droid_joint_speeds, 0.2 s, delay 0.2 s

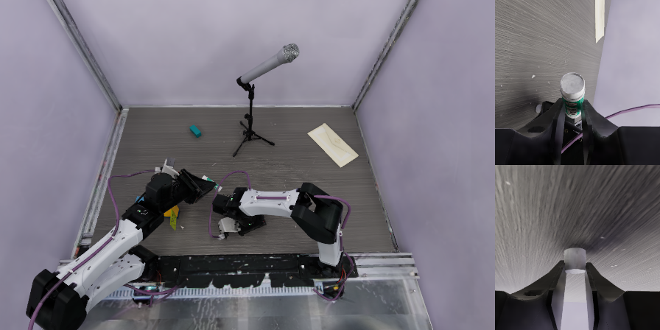R joints 64 110 70 -60 10 -43, 164 -83 23, 8 -23 -97, 94 33 0, 20. L joints -30 50 27 -1 10 -73, 239 96 174, 69 -60 -40, 15 -42 90, 18. Camera -145 -3 951, 51 -3 -86, -2 -100 2

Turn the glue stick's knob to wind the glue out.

[0.06, -0.65, -0.24, 0.33, 0.04, -0.47, 0.43, -0.02, 0.08, -0.06, 0.05, -0.03, -0.08, 1.00]
